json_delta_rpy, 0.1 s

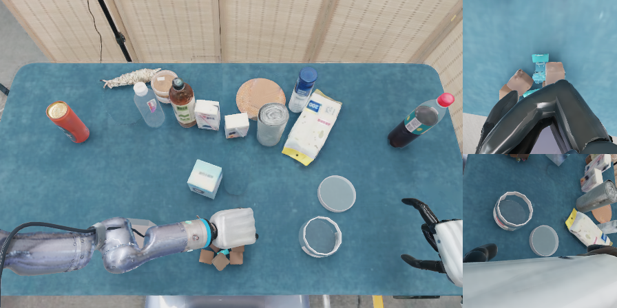R 329 -351 227, 33 56 -75, 88 10 46, 102, tips -16 72 136, -21 160 137, -27 79 86, -39 82 70, -56 79 65. L 327 -5 67, -10 14 -98, 8 -99 -15, 55, tips 11 91 121, 28 137 140, 30 80 88, 41 83 68, 58 79 64. Camera 235 -11 846, 36 2 -93, 4 -100 0

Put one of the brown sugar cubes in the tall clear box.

{"left": {"position": {"x": -3.3, "y": -3.5, "z": -3.7}, "rotation": {"roll": 0.2, "pitch": -0.9, "yaw": -0.5}, "grip": 0.44, "thumb": {"thumb_x": -0.6, "thumb_y": 1.9, "thumb_z": -2.2}, "index": {"index_x": 0.0, "index_y": -2.1, "index_z": -0.2}}}
